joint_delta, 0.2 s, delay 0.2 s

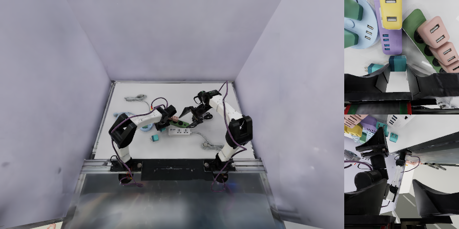R joints 19 97 82 -76 -45 71, 226 -72 206, -26 66 -70, -82 -53 -20, 69. L joints -46 105 73 -51 -22 -72, 265 82 51, 34 20 -92, 46 -89 -2, 45. Camera -167 11 944, 52 -1 -86, -1 -100 0

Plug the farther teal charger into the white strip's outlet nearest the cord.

R508522526506497503501 L483384508497456475455
